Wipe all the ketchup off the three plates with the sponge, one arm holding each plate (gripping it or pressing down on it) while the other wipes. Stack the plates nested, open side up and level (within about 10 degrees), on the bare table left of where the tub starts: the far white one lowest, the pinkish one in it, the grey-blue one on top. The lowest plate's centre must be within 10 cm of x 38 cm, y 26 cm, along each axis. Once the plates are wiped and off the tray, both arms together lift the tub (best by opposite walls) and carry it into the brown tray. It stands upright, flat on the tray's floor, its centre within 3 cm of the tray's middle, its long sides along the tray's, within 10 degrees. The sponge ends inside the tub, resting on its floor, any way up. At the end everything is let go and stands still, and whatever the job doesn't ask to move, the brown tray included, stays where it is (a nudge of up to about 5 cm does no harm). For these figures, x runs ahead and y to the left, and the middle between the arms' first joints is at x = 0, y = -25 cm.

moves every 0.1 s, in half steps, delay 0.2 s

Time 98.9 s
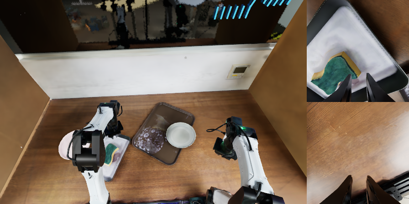C550 R582689318505600506585499447019 L442703350491599490586513550019

L590482492513482482505
L572478494510484483500
L569478494510482483500
L575480493512482481500
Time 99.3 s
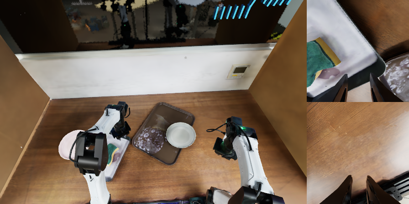C550 R582689318505600506585499447019 L454703349496600494584507554029

L589480491512482481500
L572478491508486483500
L570478493508484483500
L575480493509482482500
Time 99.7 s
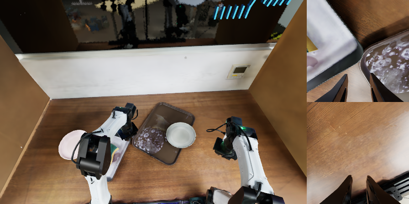C550 R582689318505600506585499447019 L466704348502600498581500559029

L590480490510482480500
L570478490508484483500
L567478490506484482500
L573478492509482482500
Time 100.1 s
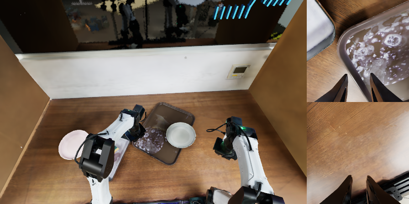C550 R582689318505600506585499447019 L478704347508600502578493562029

L588478488508482479500
L567478487506486482500
L566478489506484482500
L572480491506484482500
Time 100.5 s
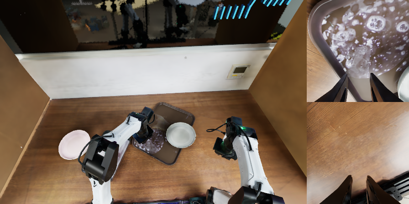C550 R582689318505600506585499447019 L489704346513599506574486565029

L587480487507484480500
L566482489504486485500
L564490488501486486500
L566494492501486486500
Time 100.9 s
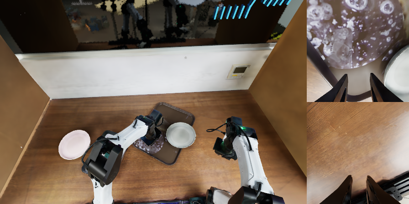C550 R582689318505600506585499447019 L501704344519597512570478568029

L572500491501486486500
L563504492500488487500
L538504499499490492500
L532502501498490493500
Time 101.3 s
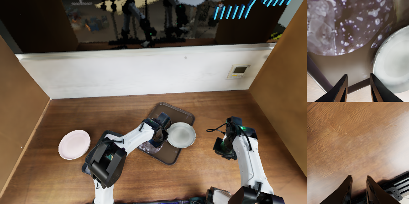C550 R582689318505600506585499447019 L512704342524596515566472570029

L532502504499492494500
L538502503500494493500
L536496505502494494500
L531492508502494494500
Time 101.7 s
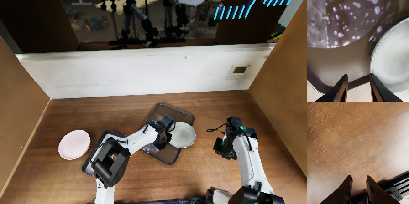C550 R582689318505600506585499447019 L517706341526595515563472572029

L529490511502494494500
L528490513505494494500
L528490513505494494500
L523490512504496495500
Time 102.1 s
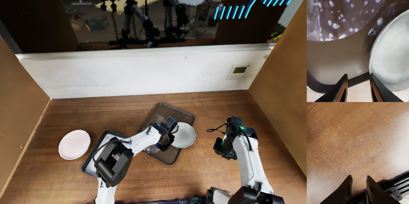C550 R582689318505600506585499447019 L520707340527595515562471573029

L518492513
L514488515504496495500
L514486515504496495500
L512486514
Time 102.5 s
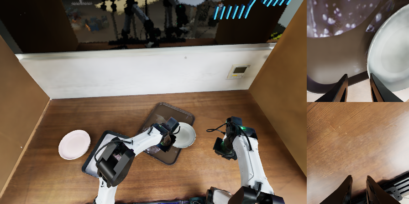C550 R582689318505600506585499447019 L522707340528595515561470573029

L510486513
L510488510
L505494506
L503498502
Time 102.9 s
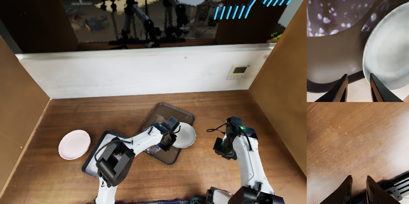C550 R582689318505600506585499447019 L523706341529594517560469574029

hold
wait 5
L504518505502500497500
L507530510502500494500
L502536504
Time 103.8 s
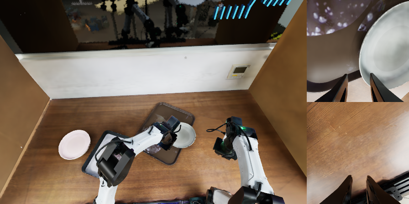C550 R582689318505600506585499447019 L524706342529594517559468574029

L495546494493502502500
L495546494493502502500
L496542495493500502500
L496536492494500501500
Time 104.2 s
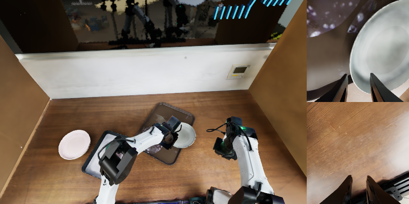C550 R582689318505600506585499447019 L527708345532592521558463573029

L498530493
L498528493
L496534492493502502500
L498534493493502502500
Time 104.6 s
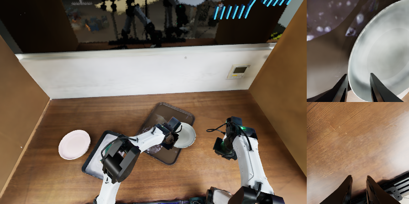C550 R582689318505600506585499447019 L528711346533592521558463573029

L498524493
L499512494
L501504496
L501504496
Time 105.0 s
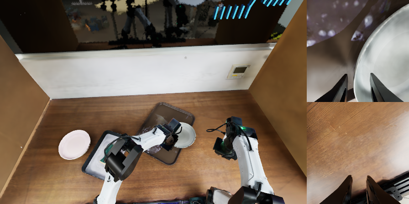C550 R582689318505600506585499447019 L527715346531593519559466573029

L501504496
L499504494
L496504495
L496504495
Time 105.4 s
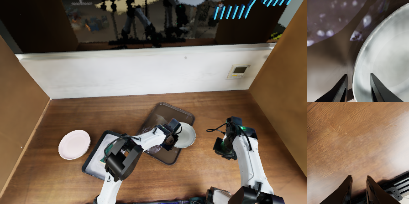C550 R582689318505600506585499447020 L528715346531593519559465573029

L496506495
L496504495
L496504495
L497502498
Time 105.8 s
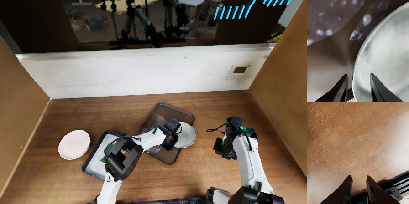C550 R582689318505600506585499447019 L528716346532593519559465573029

hold
hold
hold
L498500499500500500471
L500500500500500500471
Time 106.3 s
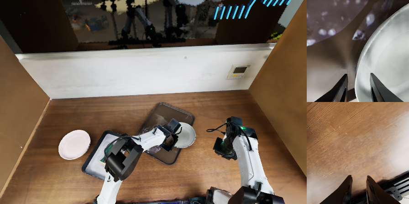C550 R582689318505600506585499447020 L528716345531593518559466573029

L499498502500500500491
hold
hold
hold
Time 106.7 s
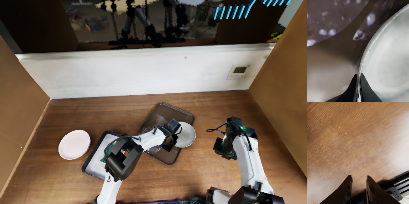C550 R582689318505600506585499447020 L528716345531593518559466573003

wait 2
L500480500
L500462500
L505440504
L507422508504498495497
L512408514509498492497
L517396518511498488497
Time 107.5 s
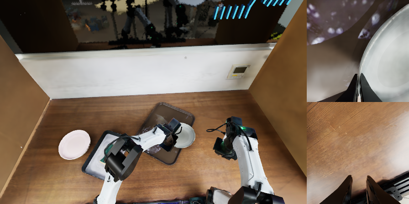C550 R582689318505600506585499447020 L526715343528595514560471574003

L491400518514498488497
L461412516514498488497
L440428510512500491497
L419454505508500496497
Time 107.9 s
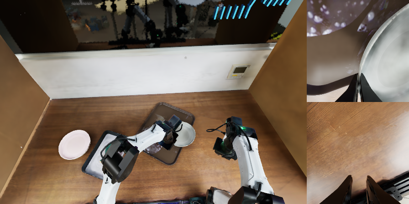C550 R582689318505600506585499447020 L525706343528595514560471574003

L416472500507502498497
L415478494507504498497
L443476500508504496497
L448472503509504494497
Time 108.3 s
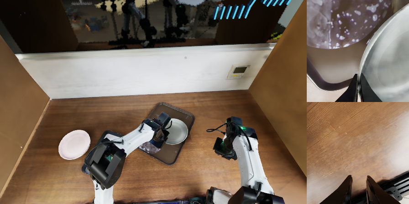C550 R582689318505600506585499447020 L511702342528595516558470575003

L439474502508504496497
L423476500510504497497
L443476503510504497497
L446478499510506497497
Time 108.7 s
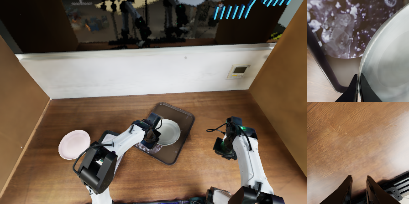C550 R582689318505600506585499447020 L500702341528595516558471576003

L437480498507506498497
L418482496508504499497
L441480499508504499497
L444482495508506499497
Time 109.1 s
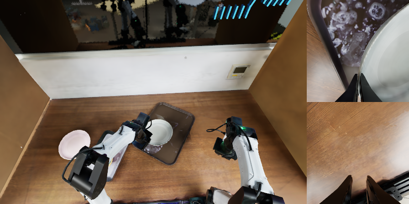C550 R582689318505600506585499447020 L489701341527595516558470576003

L438484493507508498497
L419486492506506499497
L444484498508506499497
L447484498508508499497
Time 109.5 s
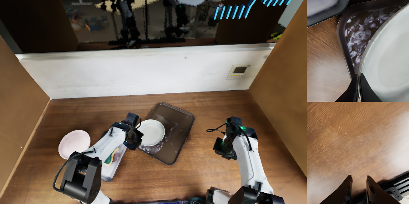C550 R582689318505600506585499447020 L479701340527595517558470576003

L439484495508508499497
L420486493507506500497
L444484495508506499497
L446486495508508499497
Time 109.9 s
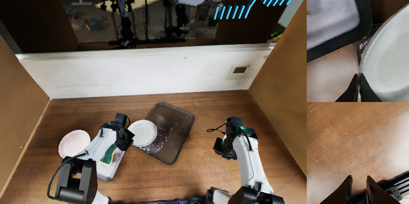C550 R582689318505600506585499447020 L466700339526595517558471576003

L438486493508508499497
L422488492507508500497
L445488497509508502497
L448486496509510502497
